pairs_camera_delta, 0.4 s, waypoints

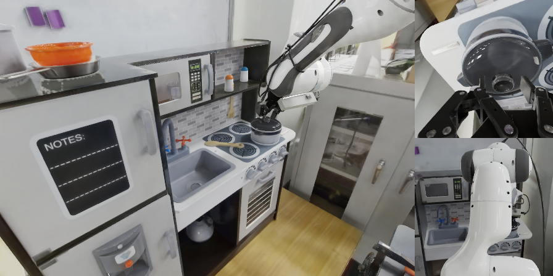R 241 -79 883, -12 62 77, -93 21 -31, 54. Camera 458, -3 -87 -49

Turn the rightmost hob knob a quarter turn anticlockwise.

position x=+6 y=-13 z=-19 rotation rx=+0.2 ry=+0.0 rz=-0.1 grip=-1
